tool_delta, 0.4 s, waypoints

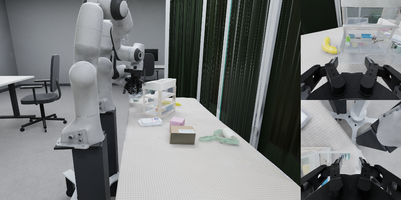R -117 286 1326, -12 99 -6, -83 -6 56, 42. L -71 352 1473, 76 41 -50, -55 0 -83, 66. Camera 440, 0 26 97, 100 0 0

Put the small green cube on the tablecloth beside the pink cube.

R493489517507497500500 L502500502499500500485
